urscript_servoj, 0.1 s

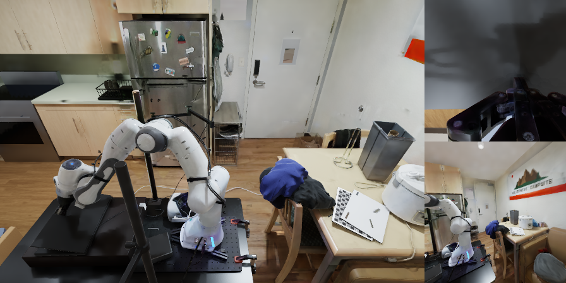R joints 150 33 26 -109 -28 162 13, 57 732 142, 0 43 -90, -100 0 0, 2. Camera -669 11 1017, 84 -3 -54, -3 -100 0
servoj([2.6147, 0.5697, 0.4463, -1.8966, -0.4968, 2.8324, 0.2351])
rq_move(250)

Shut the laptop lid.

servoj([2.6562, 0.6567, 0.4016, -1.8453, -0.5886, 2.8985, 0.3109])
